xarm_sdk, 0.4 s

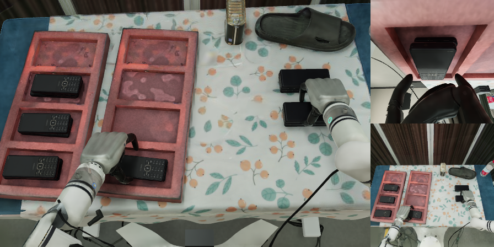R 440 -255 37, 0 53 -85, 100 1 0, 54, tips -36 88 123, -51 132 138, -41 82 79, -53 83 61, -69 81 50. L 294 161 59, -7 -67 -74, 99 -11 0, 68, tips 36 84 124, 57 139 138, 53 77 89, 60 78 64, 75 77 52. Camera 1 -3 890, 43 5 -90, 2 -100 -4
right.set_servo_cartesian([440.2, -255.2, 37.2, 179.7, -31.8, 90.6])
right.set_gripper_position(435)
right.move_thumb(-36.5, 87.6, 123.5)
right.move_index(-51.0, 132.2, 137.7)
right.move_middle(-41.4, 81.7, 78.7)
right.move_ring(-52.5, 82.9, 60.9)
right.move_little(-68.6, 80.7, 49.5)
left.set_servo_cartesian([293.6, 160.9, 59.3, 179.8, 42.4, 83.5])
left.set_gripper_position(555)
left.move_thumb(35.9, 83.7, 124.2)
left.move_index(57.3, 138.9, 138.2)
left.move_middle(52.9, 77.2, 89.2)
left.move_ring(59.7, 77.9, 64.3)
left.move_little(74.7, 76.8, 51.9)

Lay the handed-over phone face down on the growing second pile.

right.set_servo_cartesian([440.1, -255.6, 36.9, 179.7, -31.7, 90.6])
right.set_gripper_position(305)
right.move_thumb(-36.5, 87.5, 123.6)
left.set_servo_cartesian([293.4, 162.4, 56.9, 180.0, 42.2, 83.7])
left.set_gripper_position(616)
left.move_thumb(35.7, 84.0, 124.0)
left.move_index(57.3, 138.1, 138.2)
